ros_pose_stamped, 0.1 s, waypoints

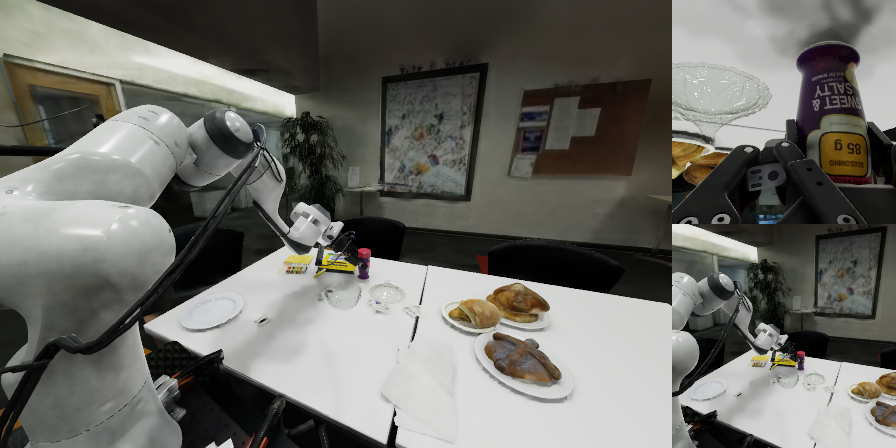R 759 18 71, 42 -63 -66, 84 54 2, 51. Camera -16 -392 494, 79 55 -28, 57 -82 -3
pose: {position: {x: 0.7593, y: 0.0176, z: 0.0712}, orientation: {x: 0.443, y: 0.796, z: -0.189, w: 0.366}}
gripper: {position: 0.0507}

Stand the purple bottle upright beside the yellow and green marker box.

pose: {position: {x: 0.7607, y: 0.0029, z: 0.0651}, orientation: {x: 0.437, y: 0.793, z: -0.209, w: 0.369}}
gripper: {position: 0.0108}
